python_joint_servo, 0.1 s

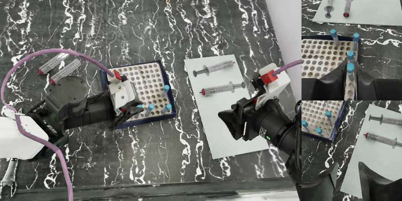R joints -3 46 33 -24 -30 -19, 257 -243 166, 73 46 -51, 53 -85 -1, 37. L joints -42 102 34 55 27 9, 278 -42 101, 35 -92 -19, -94 -34 -5, 14. Camera 23 15 703, 41 -13 -90, 1 -99 14
right.servo_j([-0.048, 0.797, 0.584, -0.410, -0.522, -0.324])
right.gripper.move(0.037)
left.servo_j([-0.738, 1.772, 0.597, 0.958, 0.469, 0.155])
left.gripper.move(0.014)

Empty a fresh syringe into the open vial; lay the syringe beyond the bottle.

right.gripper.move(0.036)
left.servo_j([-0.738, 1.754, 0.601, 0.935, 0.470, 0.156])
left.gripper.move(0.000)
